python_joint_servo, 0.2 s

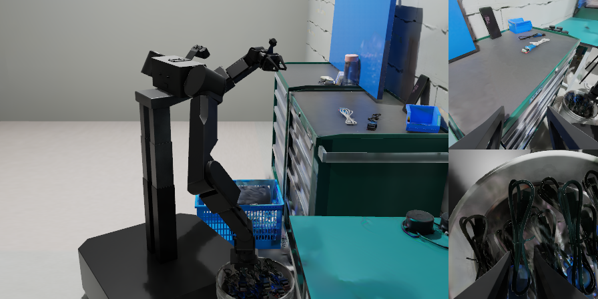R joints 30 39 9 -63 18 32 -10, 151 -416 -528, 20 28 -94, 83 -55 1, 26. L joints 62 -16 -27 73 82 -45 -71, 639 18 123, 11 -94 -31, -99 -12 0, 48. Torso joints 159. Base. Camera -712 -1652 509, 50 80 -34, 85 -53 0
right.servo_j([0.525, 0.681, 0.164, -1.100, 0.307, 0.567, -0.171])
right.gripper.move(0.026)
left.servo_j([1.081, -0.280, -0.468, 1.276, 1.436, -0.789, -1.246])
left.gripper.move(0.048)
torso.move(0.159)
base.move(0.000, 0.000, 0.000)

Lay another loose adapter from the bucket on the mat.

right.servo_j([0.517, 0.678, 0.172, -1.090, 0.307, 0.565, -0.173])
right.gripper.move(0.000)
